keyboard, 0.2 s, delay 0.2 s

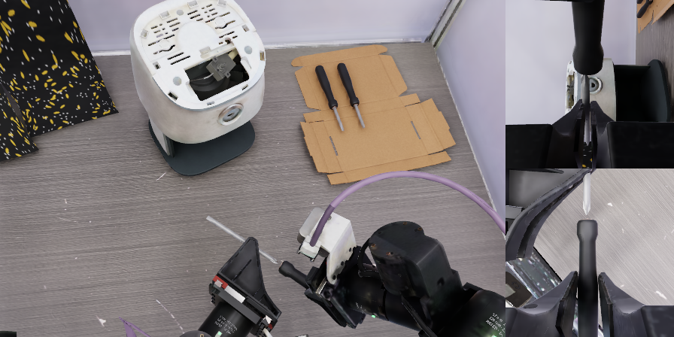R 131 655 173, -62 68 40, 54 0 84, 19. L 45 660 225, 59 1 81, -1 100 0, 6. Camera 866, 6 88 47, 100 -7 0

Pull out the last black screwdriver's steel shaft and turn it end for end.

R> x19 L> x6
